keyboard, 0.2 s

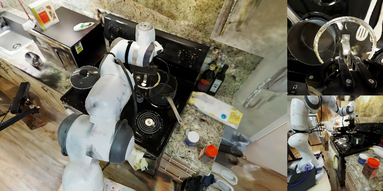R 12 733 658, 3 99 13, -98 0 21, 18. Camera 990, 0 82 57, 100 1 0

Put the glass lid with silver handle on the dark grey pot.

> d38 r4 s13 i1 e3 x17
